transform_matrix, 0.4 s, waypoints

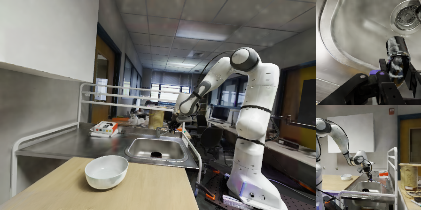R 496 -149 122, 30 -15 -94, 48 88 1, 26. Camera 90 731 383, 54 -84 -5, -83 -54 9
matrix: -0.827 0.478 0.296 0.496 0.453 0.878 -0.154 -0.149 -0.333 0.007 -0.943 0.122; gripper: 0.026

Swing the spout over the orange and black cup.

matrix: -0.631 0.742 0.227 0.548 0.699 0.671 -0.247 -0.094 -0.336 0.003 -0.942 0.117; gripper: 0.000
